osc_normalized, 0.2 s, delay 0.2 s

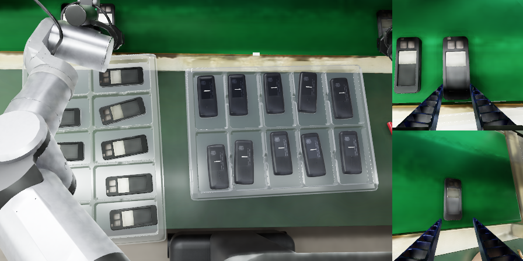R 534 -365 71, 59 -31 -75, 0 -93 38, 56. L 545 376 26, 53 0 -85, 0 -100 0, 47. Camera 144 196 862, 18 -6 -98, -1 -100 6

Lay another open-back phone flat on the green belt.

[0.000, 0.000, 0.000, 0.000, 0.000, 0.000, -0.08, 0.016, 0.001, -0.033, 0.000, 0.000, 0.000, 0.32]
